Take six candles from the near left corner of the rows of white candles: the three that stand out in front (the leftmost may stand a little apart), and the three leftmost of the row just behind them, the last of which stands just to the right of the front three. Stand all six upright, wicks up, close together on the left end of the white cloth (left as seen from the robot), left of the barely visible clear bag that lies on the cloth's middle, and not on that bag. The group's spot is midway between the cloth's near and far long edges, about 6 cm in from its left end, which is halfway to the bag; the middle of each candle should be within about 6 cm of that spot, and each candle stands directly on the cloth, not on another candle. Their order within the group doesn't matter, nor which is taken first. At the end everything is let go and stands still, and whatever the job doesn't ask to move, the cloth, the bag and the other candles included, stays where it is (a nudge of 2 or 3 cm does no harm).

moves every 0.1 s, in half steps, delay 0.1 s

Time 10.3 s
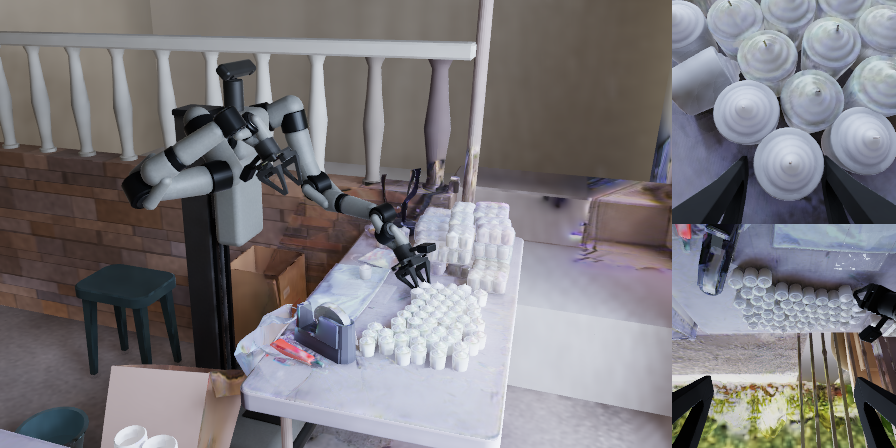C520 R473616634554582481534499594089e379613624 L565701661544575451426499432047e484644740

L506500498500498500480
L504502500500498500480
L501504502500498500489
L501504504502498499492
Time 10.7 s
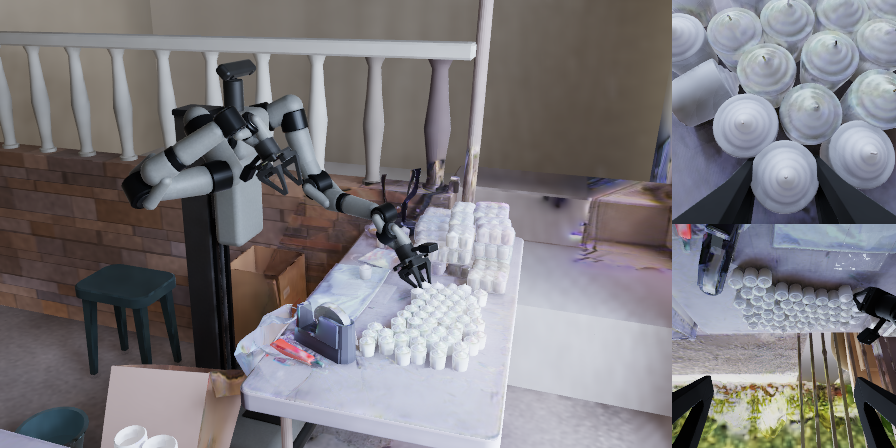C520 R473616634554582481534499594089e379613624 L566701660545575450427499432036e485643738

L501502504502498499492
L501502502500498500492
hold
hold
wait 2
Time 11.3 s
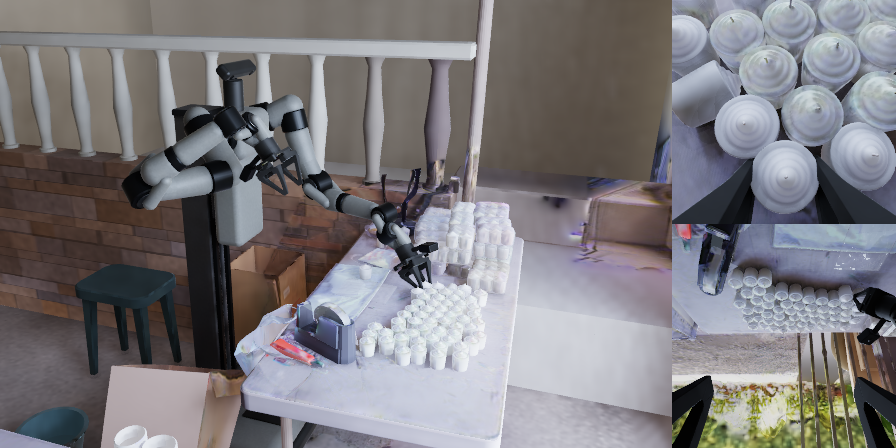C520 R473616634554582481534499594089e379613624 L567700660545574451427499432036e485643739

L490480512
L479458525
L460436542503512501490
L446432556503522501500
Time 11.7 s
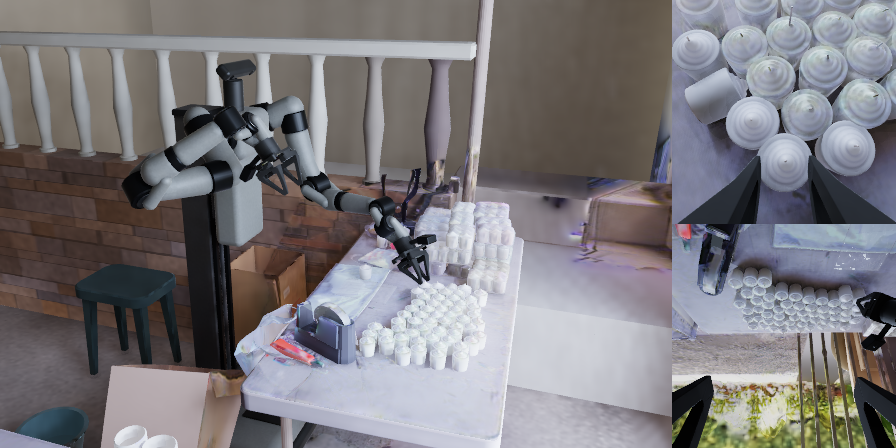C520 R473616634554582481534499594089e379613624 L564690663546573449426499433025e483646746

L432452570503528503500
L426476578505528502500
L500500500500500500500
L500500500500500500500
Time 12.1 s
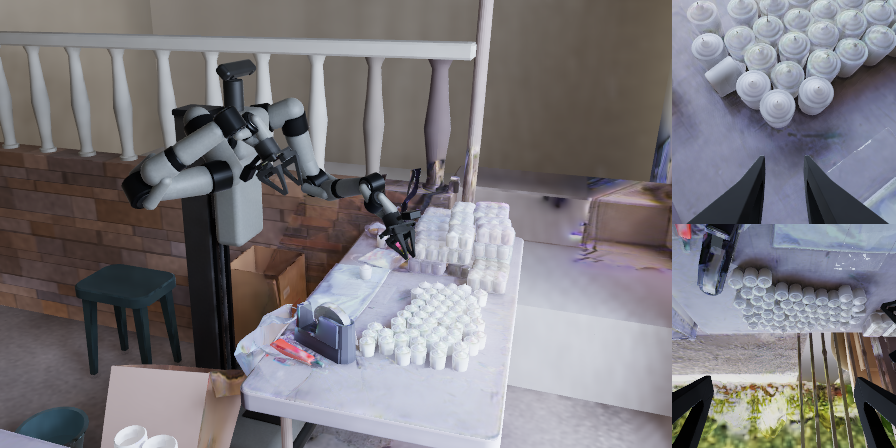C520 R473616634554582481534499594089e379613624 L556682674540573444418500442025e482647760

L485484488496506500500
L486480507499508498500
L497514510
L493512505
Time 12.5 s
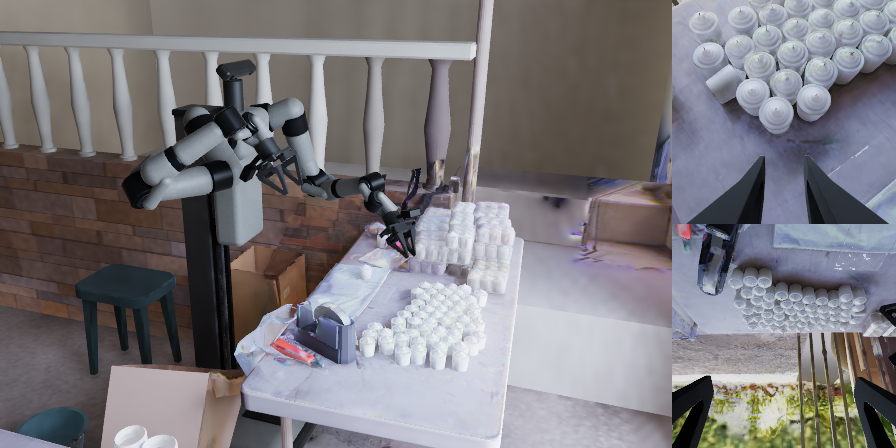C520 R473616634554582481534499594089e379613624 L556679672540571442418501443025e482647760

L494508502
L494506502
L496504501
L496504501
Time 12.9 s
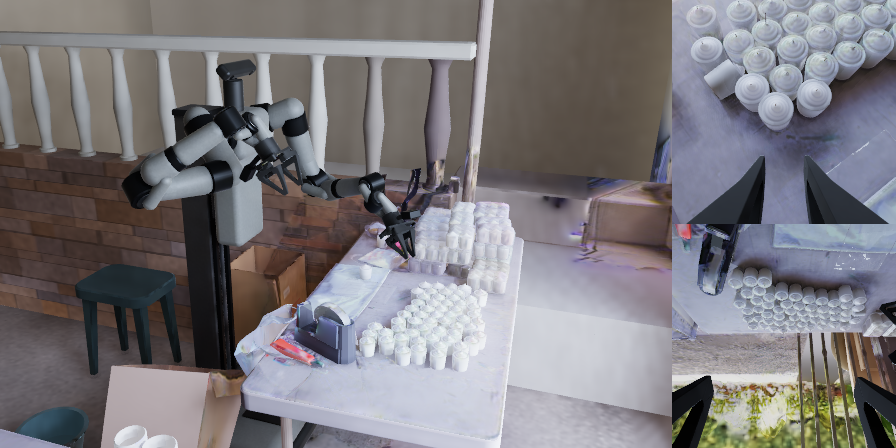C520 R473616634554582481534499594089e379613624 L555680672539572442417500444025e482647760

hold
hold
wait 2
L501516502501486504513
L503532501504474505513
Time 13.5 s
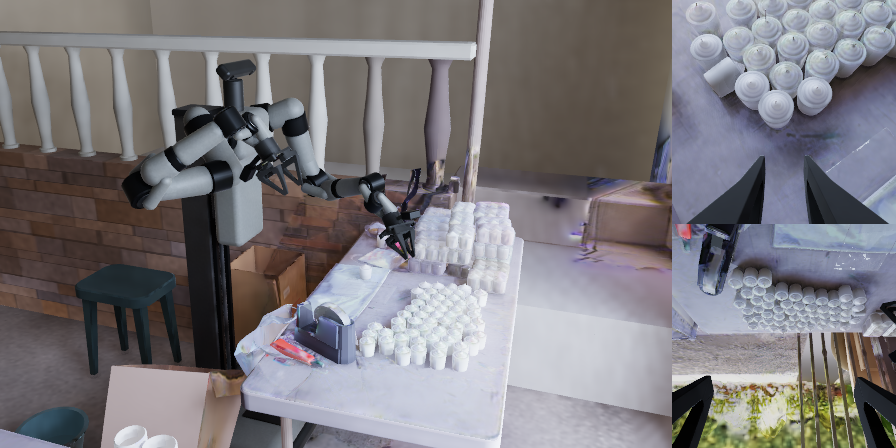C520 R473616634554582481534499594089e379613624 L555681673540573444419500442029e481648758

L502542495505470507519
L505538490502472506512
L519530487501482502507
L520528480498494501500
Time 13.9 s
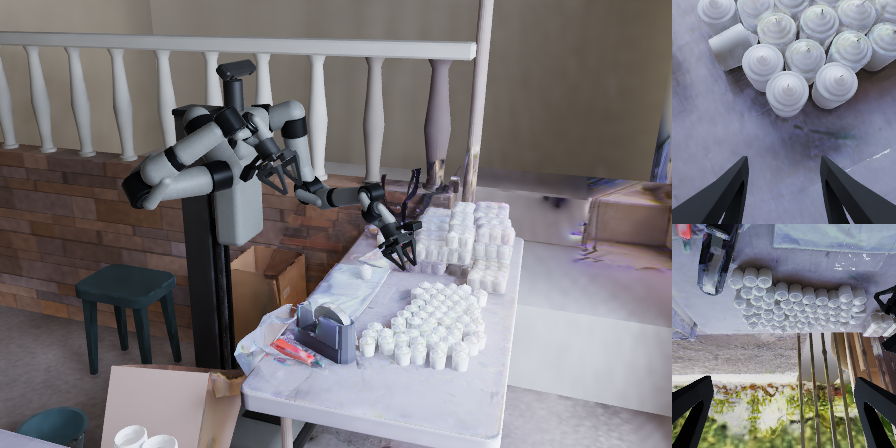C520 R473616634554582481534499594089e379613624 L555690672545577454429499430047e477651751

L518512485
L512494491e498500488
L508486493e494504489
L506488493
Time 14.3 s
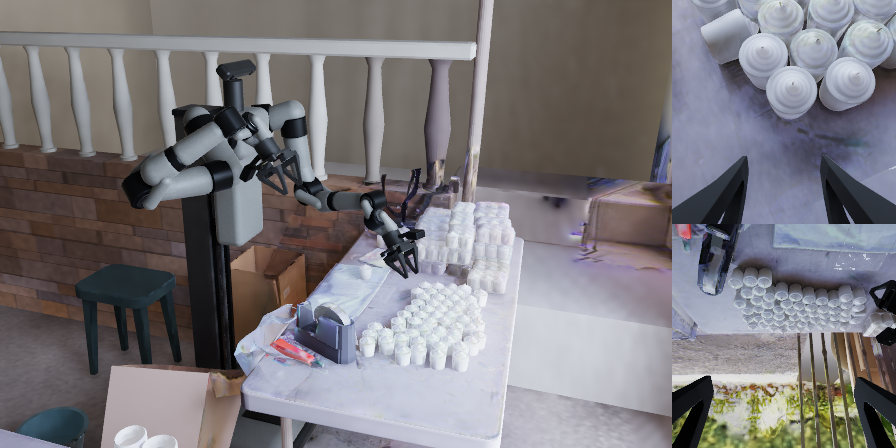C520 R473616634554582481534499594089e379613624 L558693671545577455430500429047e477651748

L500496496
L503496497
L504496499
hold
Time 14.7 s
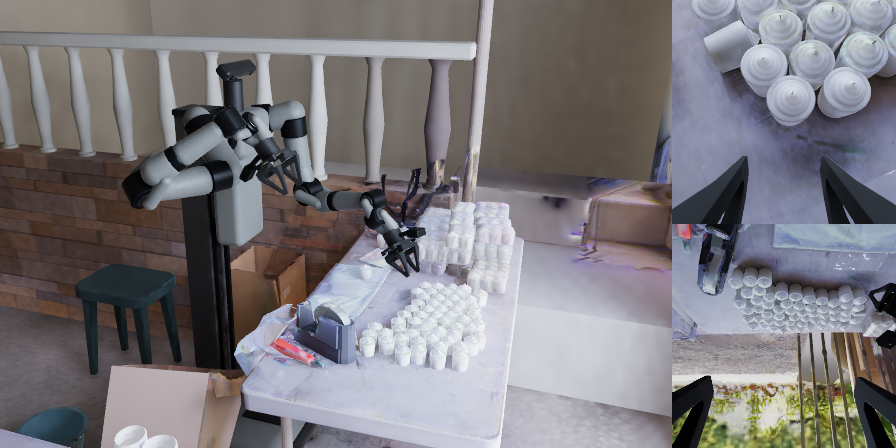C520 R473616634554582481534499594089e379613624 L558692671546576454430499428047e477651747

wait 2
L506518493
L514536486500498500500
L520546480
L523542475499498498500
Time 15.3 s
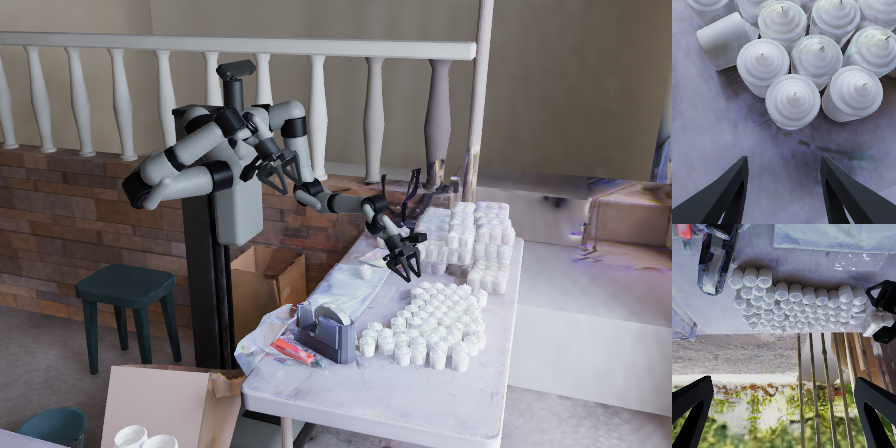C520 R473616634554582481534499594089e379613624 L559700669545577456431499427047e478650744

L526520473
L524508472
L526498473
L526494473
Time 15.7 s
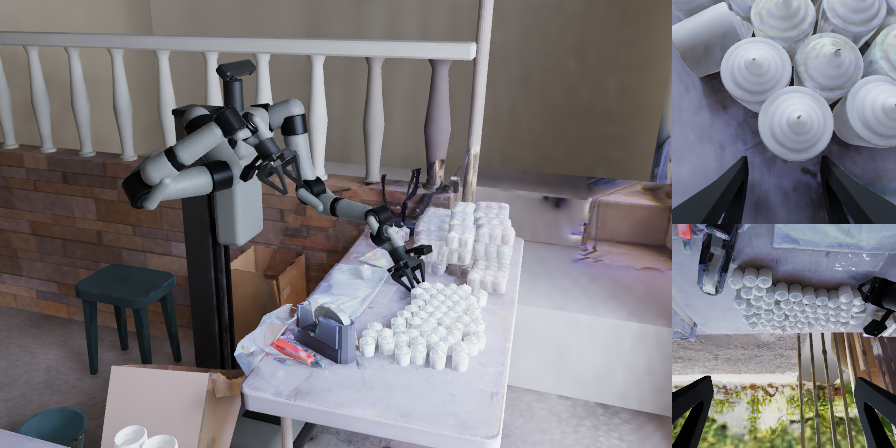C520 R473616634554582481534499594089e379613624 L563704665546577456432499427047e480648739

L520492480
L512490487
L506494493500500500480
L506498498500500500480
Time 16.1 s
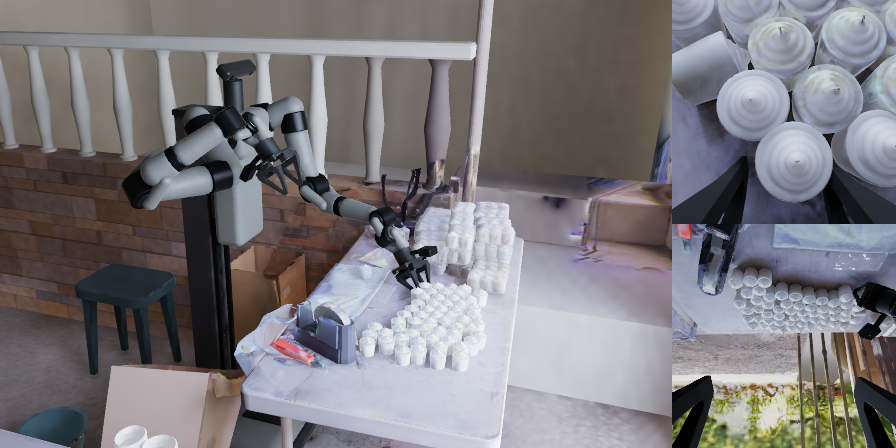C520 R473616634554582481534499594089e379613624 L566704662547577456432499427043e482645736

L504496499499502498489
L504496499499502498492
L502498499499502498492
L501496497499500498492
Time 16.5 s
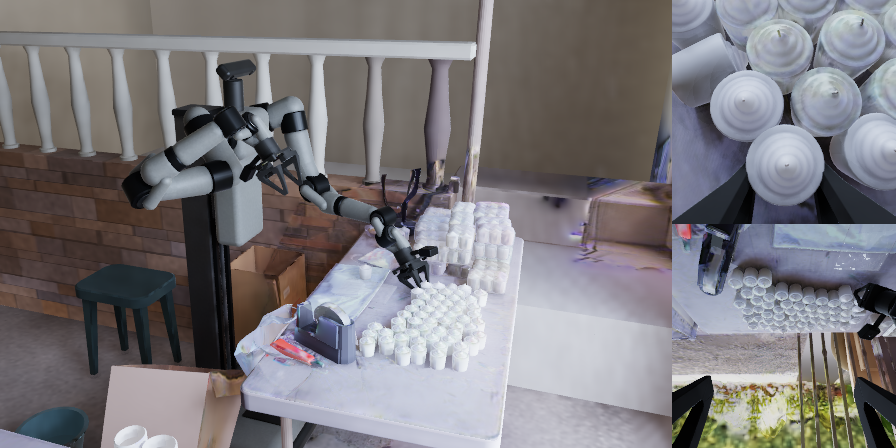C520 R473616634554582481534499594089e379613624 L566704662546577455432498427036e483644735

hold
hold
hold
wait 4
L489478510
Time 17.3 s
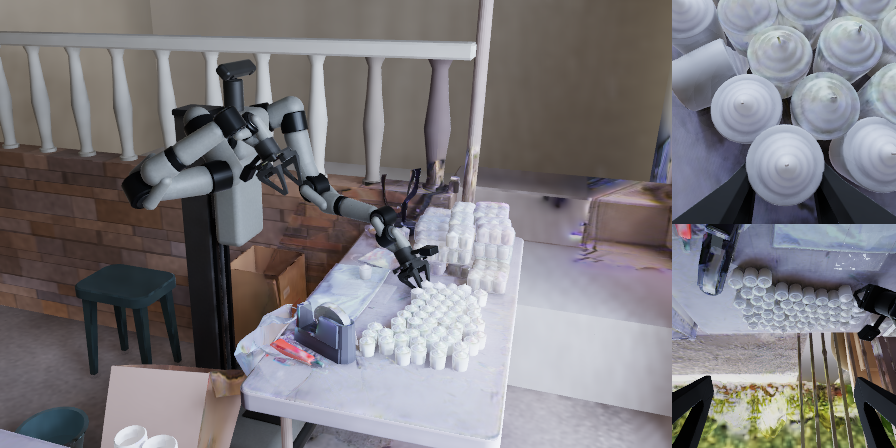C520 R473616634554582481534499594089e379613624 L566703662547576455432498427035e482645736

L477456523
L455438546503512501490
L442432564503524503490
L433458578504530505490
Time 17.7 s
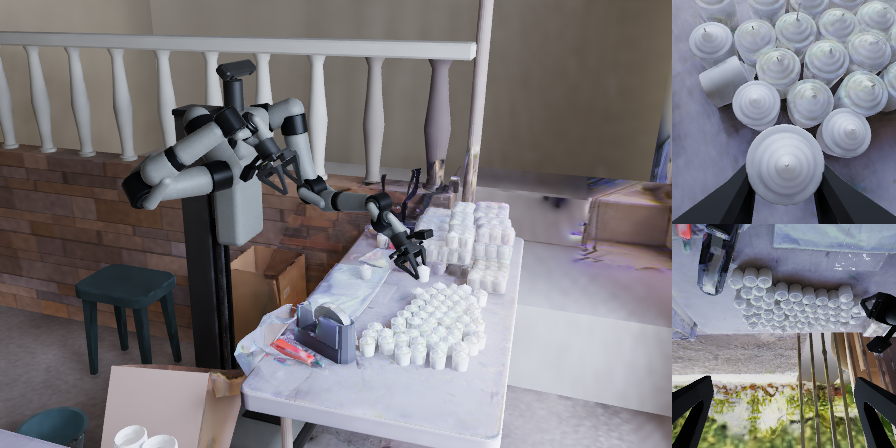C520 R473616634554582481534499594089e379613624 L560688668545574450426499433035e480648748

L434480582505530502490
L416504590506534504490
L406516603506536504490
L402520611505536502490
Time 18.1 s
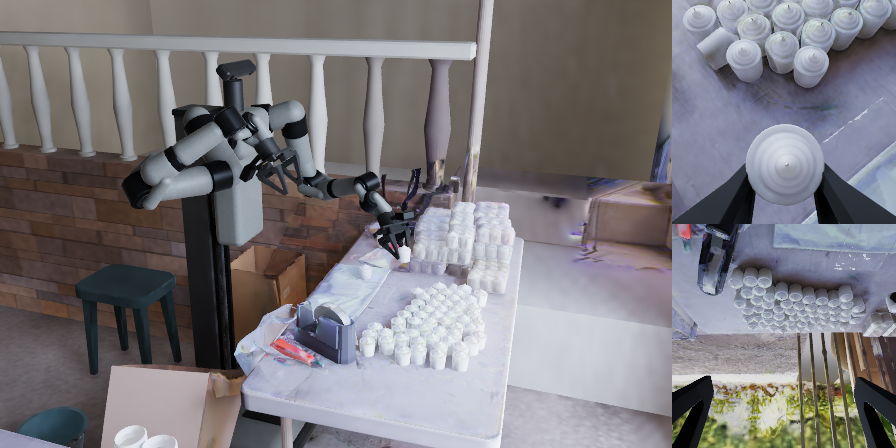C520 R473616634554582481534499594089e379613624 L548683681534574442414500449035e478648769

L404520610503536503490
L425528591505532502490
L439540571506528504490
L459558540504514505490
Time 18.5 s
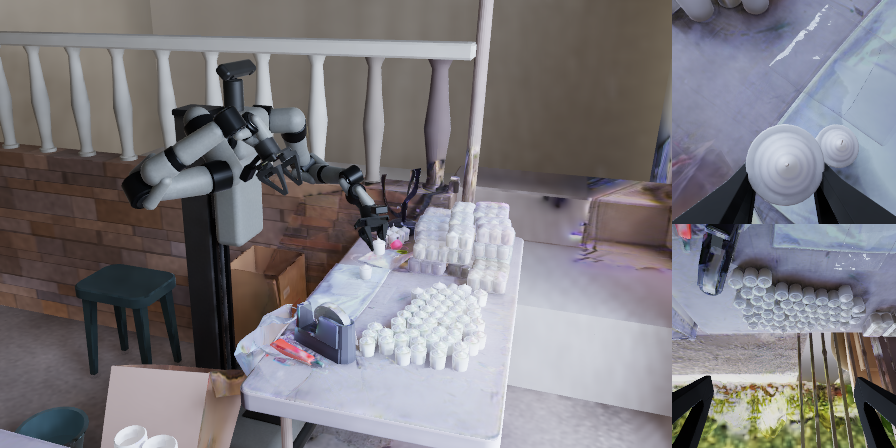C520 R473616634554582481534499594089e379613624 L531687700518575437404500472035e470641795

L477568519
L492570503e496506495
L492566496e500506489
L501538497
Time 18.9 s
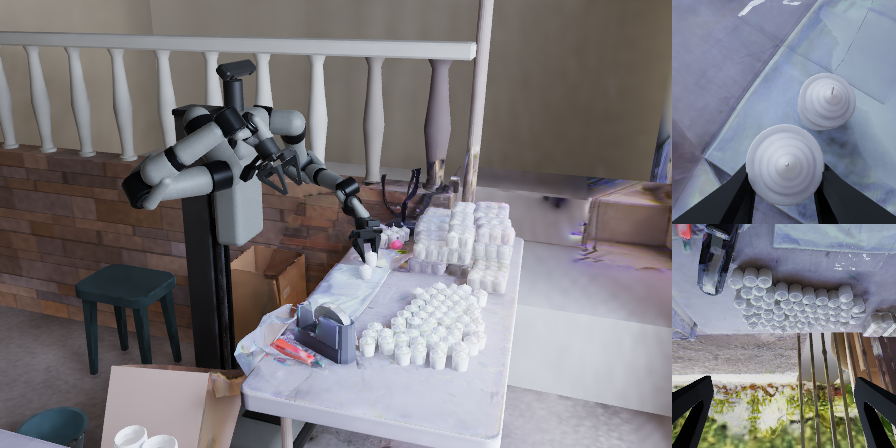C520 R473616634554582481534499594089e379613624 L527699703515576437403498475035e468640798

L508512499
L508500497499500498514
L504502499499500498514
L500504500500500500511
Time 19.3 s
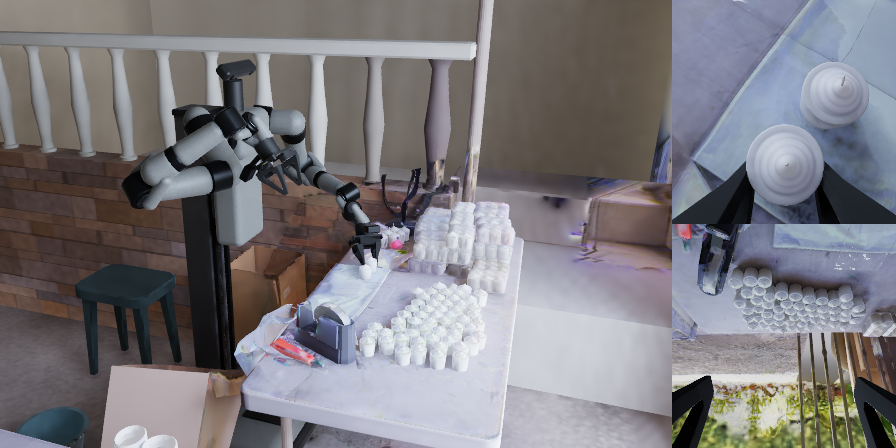C520 R473616634554582481534499594089e379613624 L528702703516576437403499475046e468640797

L498504501
L498506501
L498506501
hold
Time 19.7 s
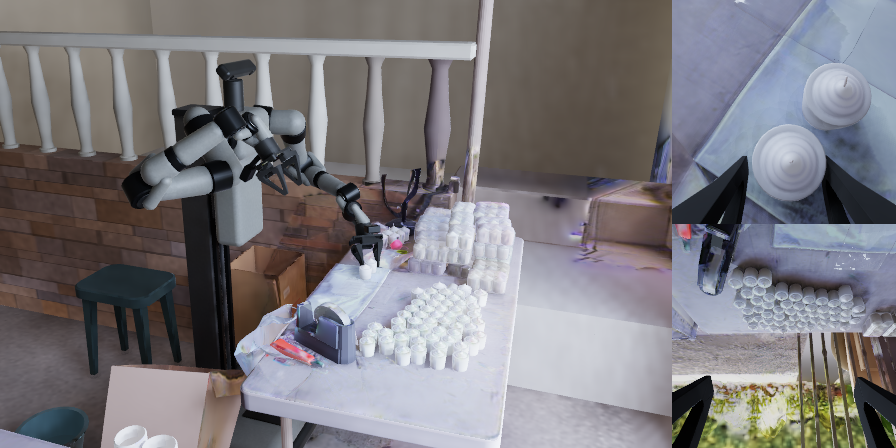C520 R473616634554582481534499594089e379613624 L528702703516576437403499475047e468640797

hold
hold
L497482510
L494464519
L499438520
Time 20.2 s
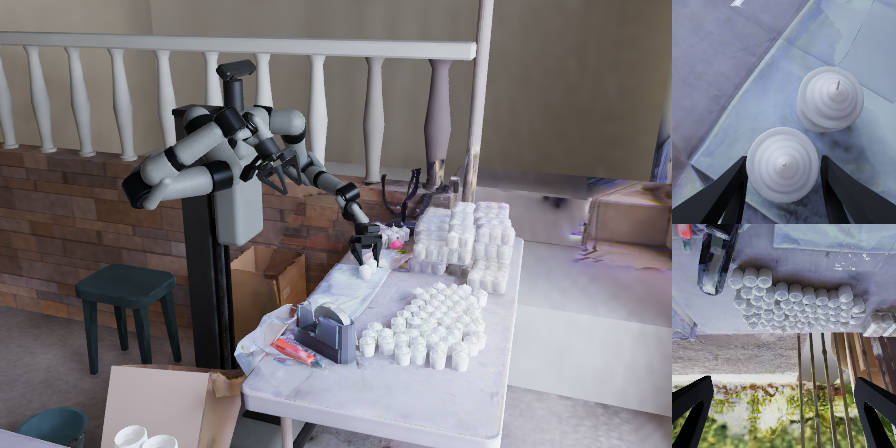C520 R473616634554582481534499594089e379613624 L527700702515575436403498475047e468640798

L503432520
L505442496502494499500
L512456481502490499500e526490490
L523474458500478500500e525520457
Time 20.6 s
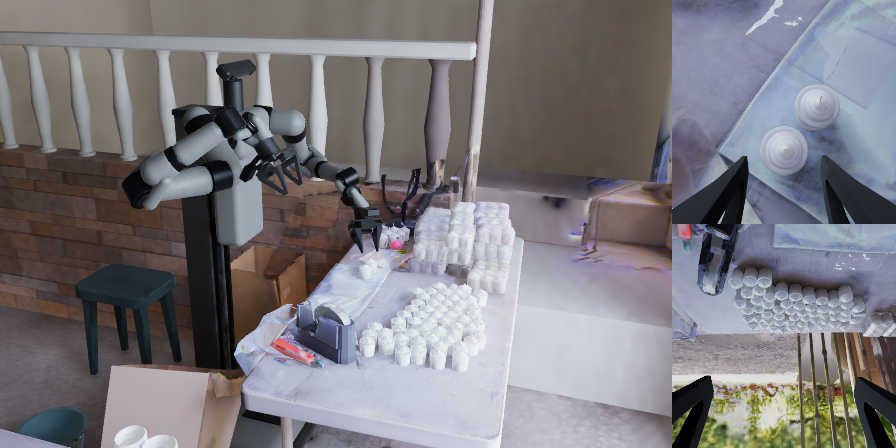C520 R473616634554582481534499594089e379613624 L528688703517576437404499472047e470638798

L529484440499468498500
L534494424497462499500
L526498414496462501500
L532496414498462501500
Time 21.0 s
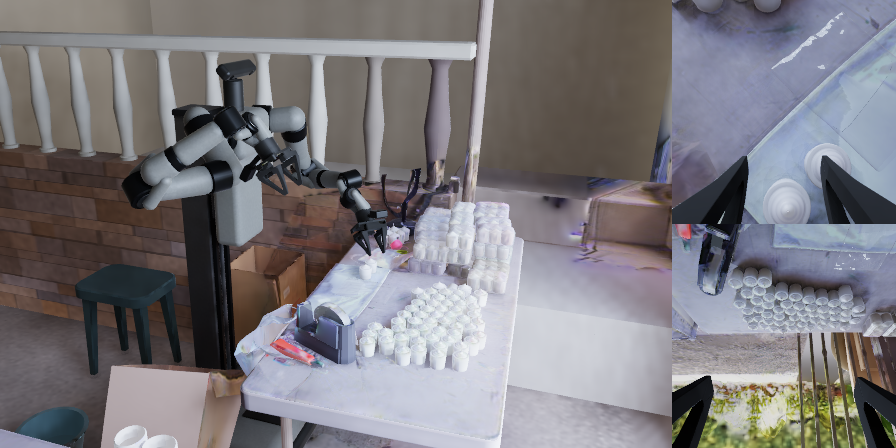C520 R473616634554582481534499594089e379613624 L533687692530576443412499452047e472646785

L534490413497462499500
L531494412497462499500
L530496412496462501500
L522502426497464503500e458520356
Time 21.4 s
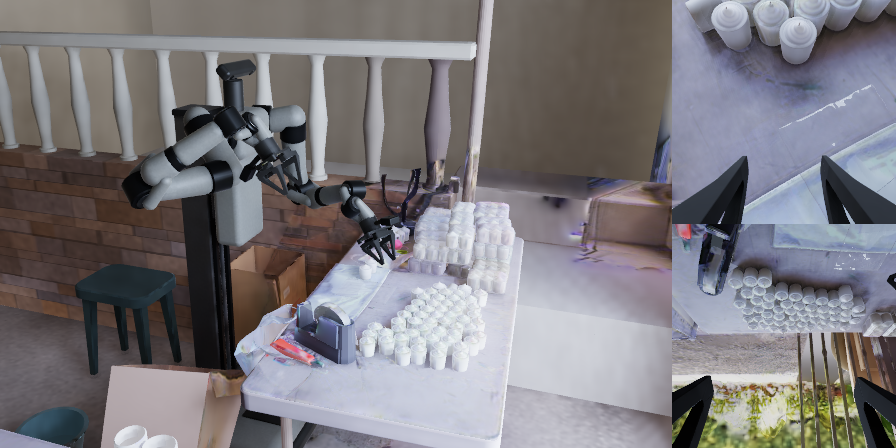C520 R473616634554582481534499594089e379613624 L541686674547575455431500428047e468656756

L520502439499464503500e453510366
L519514446497480503500
L530524455497492503500
L540530475
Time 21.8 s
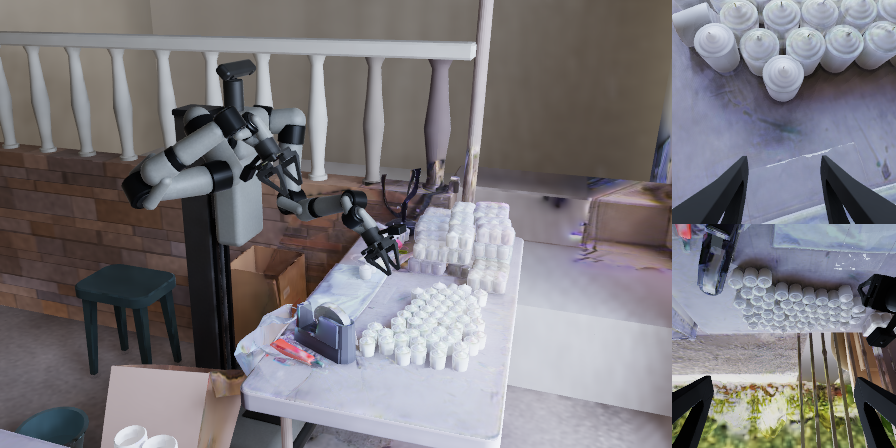C520 R473616634554582481534499594089e379613624 L544689663552576461441499419047e464657737

L539528479e507486461
L524510485e497492469
L508500493
hold
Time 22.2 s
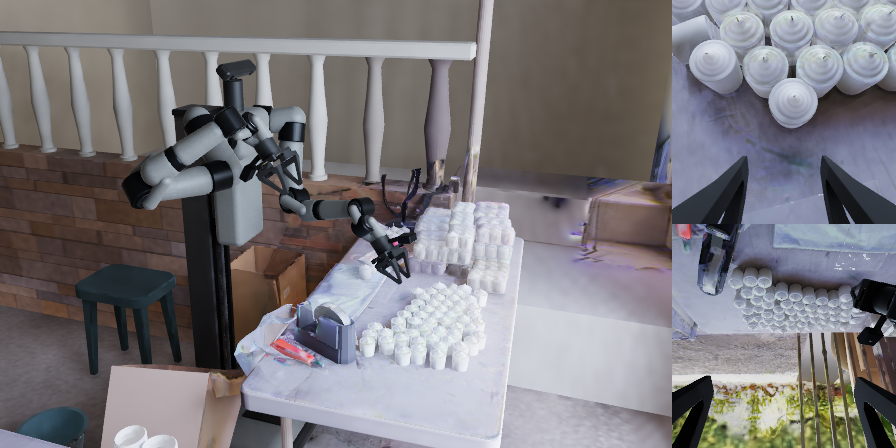C520 R473616634554582481534499594089e379613624 L550692659553576463442500418047e466654731

L498506501
L499504503
hold
hold
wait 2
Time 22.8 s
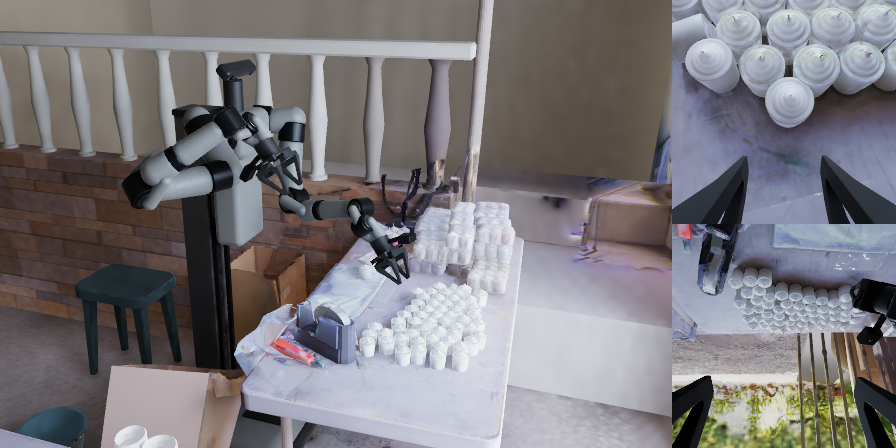C520 R473616634554582481534499594089e379613624 L550693659553576462442499418047e467654731

hold
L509516495
L517534489
L525548487
L529542485e508482465
L533518479e508480459
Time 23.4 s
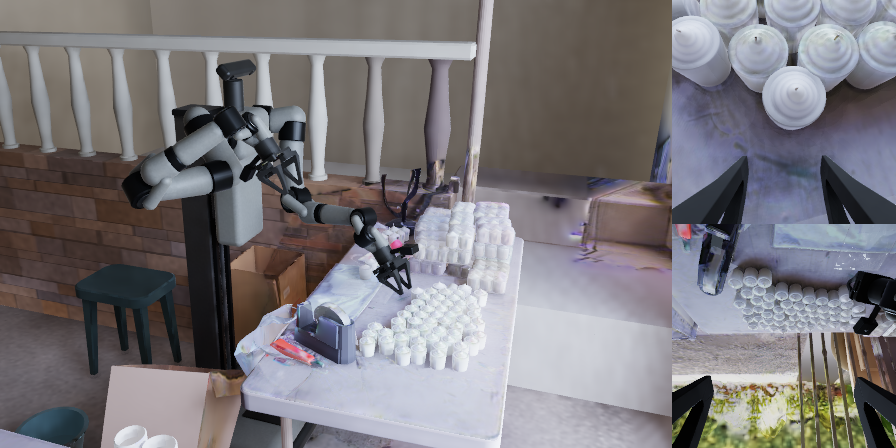C520 R473616634554582481534499594089e379613624 L553703658552577463442500418047e468652729

L526504473
L523502475
L529496481
L522492485
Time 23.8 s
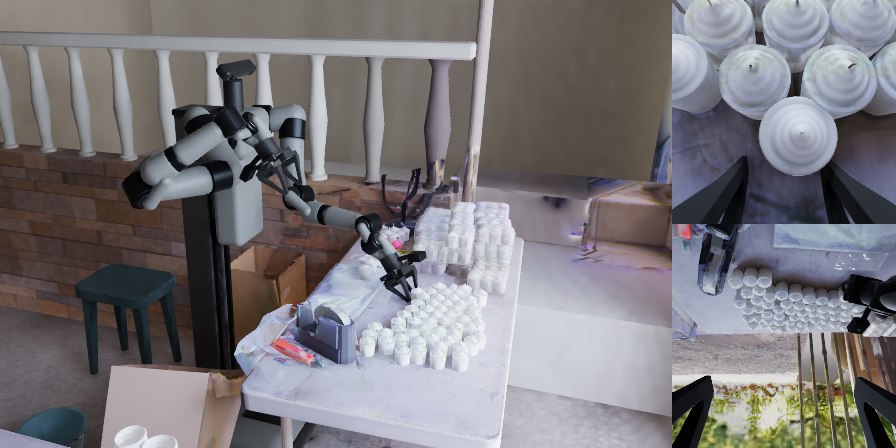C520 R473616634554582481534499594089e379613624 L558705655552577462443498418047e471649724

L513490489
L507494495501500497480
L504498499502500499480e493498488
L504498500502500499489e494498489
